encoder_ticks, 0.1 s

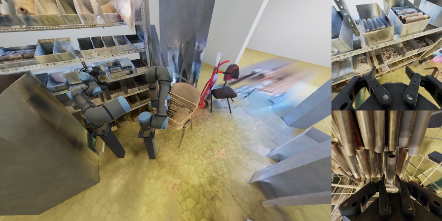R joints -97 -130 -136 8 112 120, 438 -320 63, 22 36 -91, -81 59 3, 34. L joints -40 -37 -145 -48 63 28, 374 292 475, 71 15 -69, 21 -98 0, 88. Camera -583 -447 1065, 71 3 -70, 4 -100 0
942,564,500,2134,3324,3418,34,1598,1625,398,1504,2766,2367,88

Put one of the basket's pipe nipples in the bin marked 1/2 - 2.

944,555,497,2153,3321,3420,34,1598,1625,398,1504,2766,2367,88
